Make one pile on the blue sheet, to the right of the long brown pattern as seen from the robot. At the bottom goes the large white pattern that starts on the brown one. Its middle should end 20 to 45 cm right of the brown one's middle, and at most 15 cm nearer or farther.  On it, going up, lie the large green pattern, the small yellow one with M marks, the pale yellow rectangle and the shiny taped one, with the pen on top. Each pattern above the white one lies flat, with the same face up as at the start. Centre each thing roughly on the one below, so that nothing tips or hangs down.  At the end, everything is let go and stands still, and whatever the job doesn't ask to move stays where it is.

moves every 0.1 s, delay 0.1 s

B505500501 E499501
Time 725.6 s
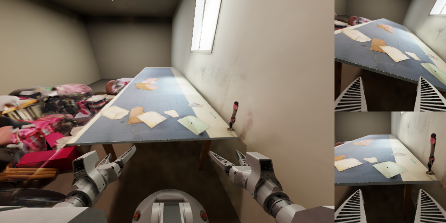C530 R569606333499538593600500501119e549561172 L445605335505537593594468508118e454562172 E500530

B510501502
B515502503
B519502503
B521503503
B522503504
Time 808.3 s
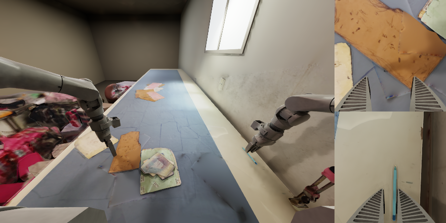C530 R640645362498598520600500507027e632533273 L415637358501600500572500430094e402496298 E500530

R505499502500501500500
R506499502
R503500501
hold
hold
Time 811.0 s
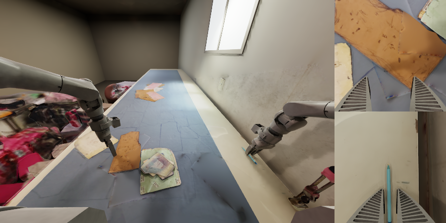C530 R643653362500598521600500502027e631535275 L415637358501600500572500430094e403496298 E500530

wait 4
R500502501
R500503501
R500503501
R500502501
R500502500
R500502500
R500502500
R500502500
R500502500
R500502500
R500503500500500500495
R500503500500500500495
R501503500500500500489
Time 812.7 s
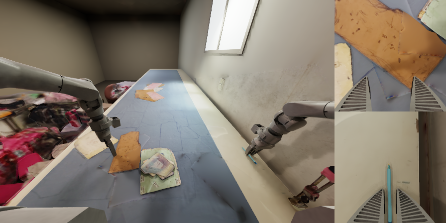C530 R642653363499598521600500502023e631535275 L415637358501600500572500430094e402496298 E500530

R502503500500500500489
R502502500500500500490
R501502499500500500494
R500502499499500500495
R500502499499500500495
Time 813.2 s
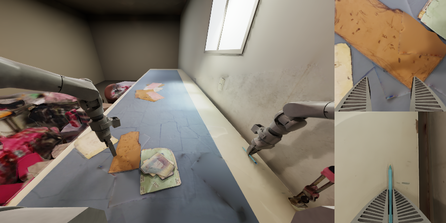C530 R643653363500598521600500502006e631535275 L415637358501600500572500430094e402496298 E500530

R499502499499500500495
R499502498500500500495
R499502498500500500505
R499501498
R499501498
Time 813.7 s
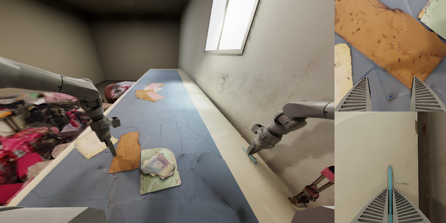C530 R643653363500598522600499502006e632535274 L415637358501600500572500430094e402496298 E500530

R499502498
R499502499
R499502499
R499502498
R499501498
R499493498
R498484498
R488478500
R479476501500499500500
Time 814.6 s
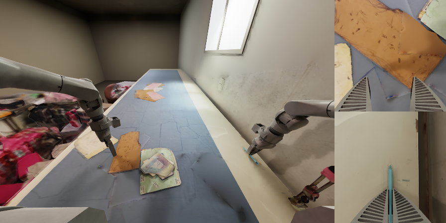C530 R642649361501598520600499502006e632534273 L415637358501600500572500430094e403496298 E500530

R467482502501497501500
R464489501501496501500
R461495499501495501500
R462496500501495500500
R462497500501496501500
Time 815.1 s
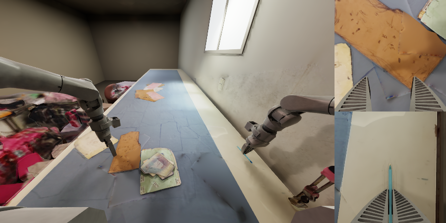C530 R625645359499598520600499509006e633533271 L415637358501600500572500430094e403496298 E500530

R462497500501496501500
R463497499500495500500
R462498499500495500500
R462498499500495501500
R462499498500495501500
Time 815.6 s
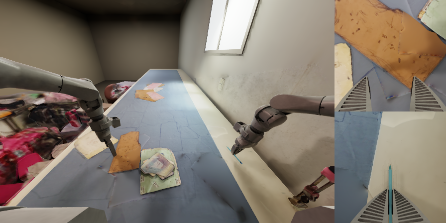C530 R607645358497598520599500517006e632532272 L415637358501600500572500430094e403496298 E500530

R463500497500496500500
R462500496500496500500
R462500496500495500500
R462501496500495500500
R462501495500495500500
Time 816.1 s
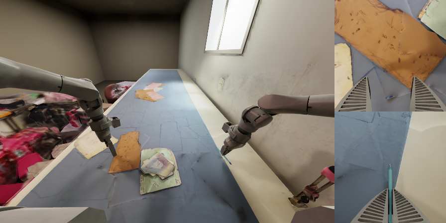C530 R589644356496598520597499525006e631531277 L415637358501600500572500430094e403496298 E500530

R462501495500495501500
R462501495500495501500
R462500496500496500500
R462500496500496500500
R461499497500495500500
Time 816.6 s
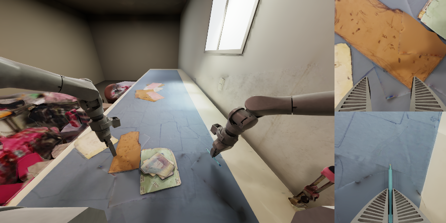C530 R571645353494598520595499532006e628530284 L415637358501600500572500430094e403496298 E500530

R461499497500495500500
R461499497500495500500
R461499497500495501500
R461499497500495501500
R461500496500495500500
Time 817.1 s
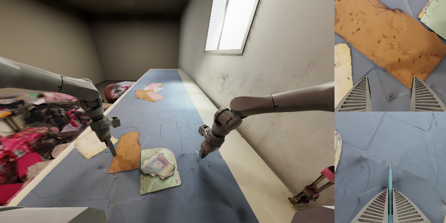C530 R553645351492598519592500539006e622528294 L415637358501600500572500430094e403496298 E500530

R460500496500495500500
R460500495499495500500
R461500495499495500500
R462500497500495500500e478503521
R461500496500495501500
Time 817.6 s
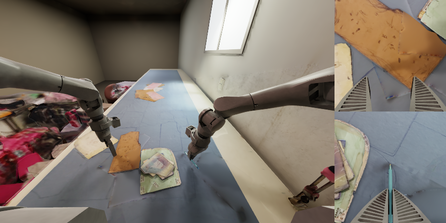C530 R535644349491598518588499547006e612528304 L415637358501600500572500430094e403496298 E500530

R461501495500496501500
R461500495500496500500
R461500495500495500500
R461500496500495500500e469493520
R461500495500496500500e467491519
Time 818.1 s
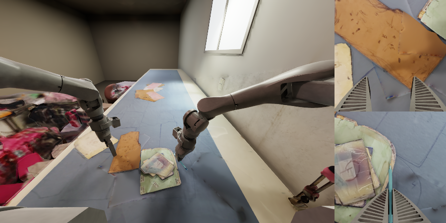C530 R517645346489598517584500554006e600529313 L415637358501600500572500430094e403496298 E500530

R461498497500495500500
R461498497500495500500
R461498496500496501500
R476500495
R479500497e478491507
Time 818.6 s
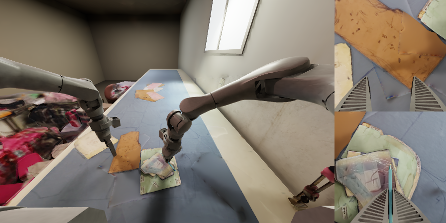C530 R501645344488598517581500559006e586527319 L415637358501600500572500430094e403496298 E500530

R477500498e475488508
R476498500
R483499500
R487501500
R487502499e484493503
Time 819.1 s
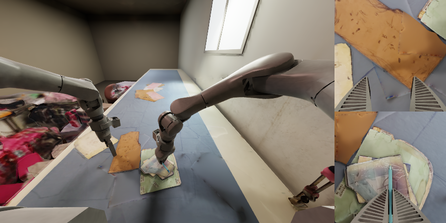C530 R493645344488598517581499559006e578525321 L415637358501600500572500430094e403496298 E500530

R488503498e484491503
R490501501
R492500501
R496502501
R498504500e493495501
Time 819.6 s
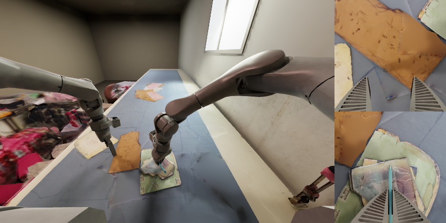C530 R490647343488598517581500559006e574524322 L415637358501600500572500430094e403496298 E500530

R498506500e493494501
R497502502
R497502502
R498501501
hold
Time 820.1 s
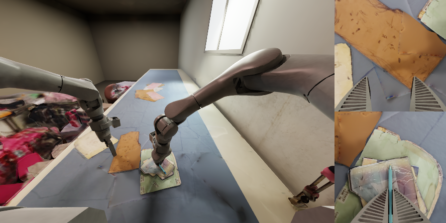C530 R489649343488598517581500559006e572523322 L415637358501600500572500430094e403496298 E500530

hold
hold
R499501500499500500525
R499501500499500500525
R500501499500500500516
hold
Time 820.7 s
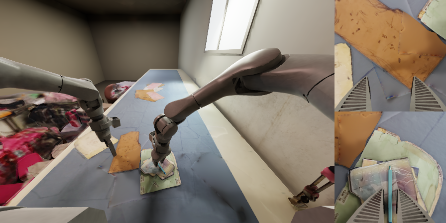C530 R489649343488598517581500559029e572523322 L415637358501600500572500430094e403496298 E500530

hold
R501500502
hold
R502493501
R503485501
R511478503
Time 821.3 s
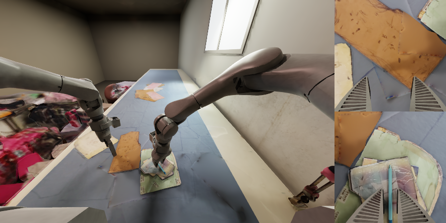C530 R490647343488598517581500559029e574521322 L415637358501600500572500430094e403496298 E500530

R517475506
R523477507
R526480507
R528482508
R528482509
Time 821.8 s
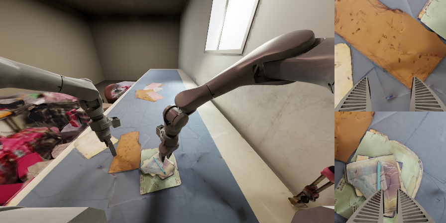C530 R502637345488598516581500559029e584513319 L415637358501600500572500430094e403496298 E500530

R528482509
R526483508
R516488506
R513490506
R514491505
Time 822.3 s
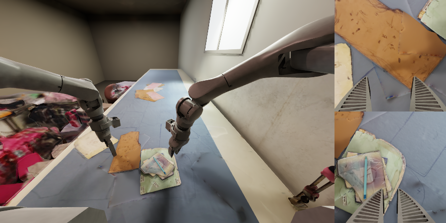C530 R513631347488598517581500559029e593508314 L415637358501600500572500430094e403496298 E500530

R514491505
R511492504
R507494504e508502497
R505495503e507503498
R504496502
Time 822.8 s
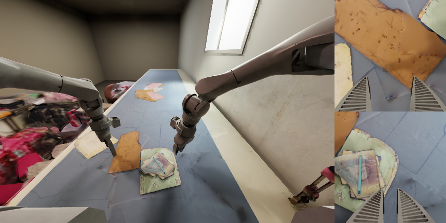C530 R518628348488598517581500558029e598507312 L415637358501600500572500430094e403496298 E500530

R504496502
R503496503
R503496504
R504496503
R504496503
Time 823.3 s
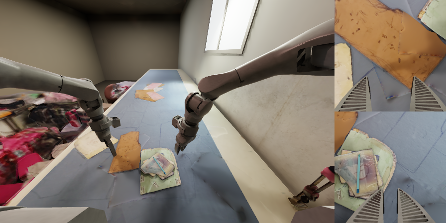C530 R520627349488598517581500559029e600507311 L415637358501600500572500430094e403496298 E500530

R502498502
hold
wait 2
R499499502
hold
hold
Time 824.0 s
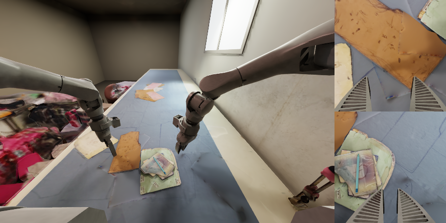C530 R521626349488598517581500559029e601507310 L415637358501600500572500430094e403496298 E500530

hold
hold
hold
hold
hold
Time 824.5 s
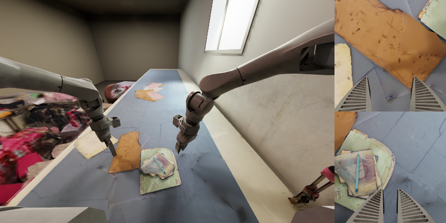C530 R521626349488598517581500559029e601507310 L415637358501600500572500430094e403496298 E500530

hold
hold
hold
hold
hold
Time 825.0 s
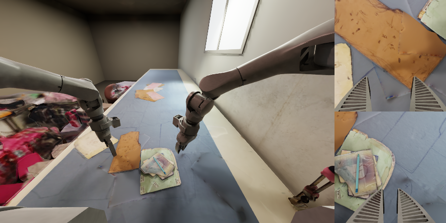C530 R521626349488598517581500559029e601506310 L415637358501600500572500430094e403496298 E500530

done
